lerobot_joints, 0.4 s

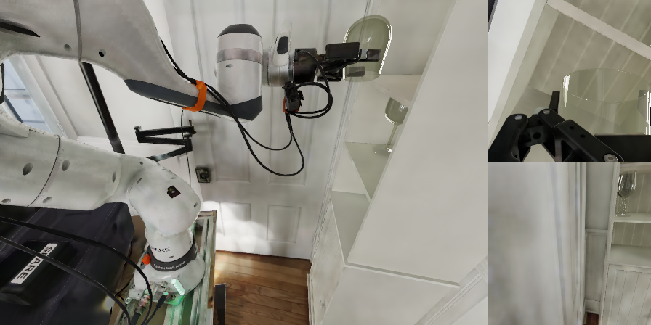R joints 44 -47 -13 -151 -112 123 82, 494 86 305, 95 -31 2, 29 84 -45, 80. Camera 187 -360 355, 5 85 -53, 100 -8 -4
{"j1.pos": 43.6, "j2.pos": -47.0, "j3.pos": -13.1, "j4.pos": -150.6, "j5.pos": -111.7, "j6.pos": 123.2, "j7.pos": 82.4, "grip.pos": 90}

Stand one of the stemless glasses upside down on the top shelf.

{"j1.pos": 47.2, "j2.pos": -36.8, "j3.pos": -23.2, "j4.pos": -141.9, "j5.pos": -121.2, "j6.pos": 126.8, "j7.pos": 106.0, "grip.pos": 45}
